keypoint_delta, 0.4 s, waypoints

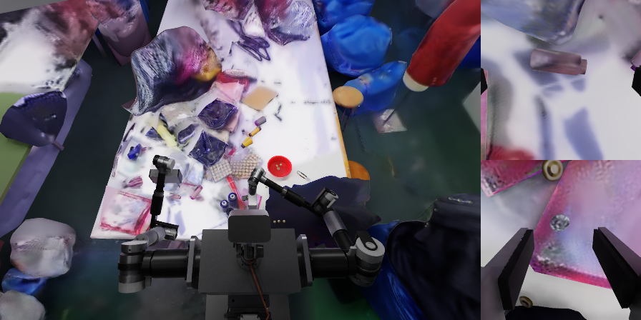R 41 1371 501, 0 100 0, 0 0 100, 34. L -417 1284 578, -3 100 1, 100 3 0, 82. Camera 1415, -2 87 50, 100 2 0

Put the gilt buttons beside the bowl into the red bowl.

R499526498501501505501501496 L500500500500500500500500500
